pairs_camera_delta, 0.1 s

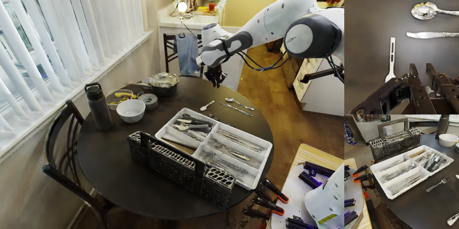R 259 -171 1090, 26 67 70, 77 29 -56, 18. Camera 731, -1 -77 -64

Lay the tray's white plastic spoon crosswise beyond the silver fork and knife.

position x=+28 y=-17 z=-48 rotation rx=-0.7 ry=-0.5 rz=+0.0 grip=-1
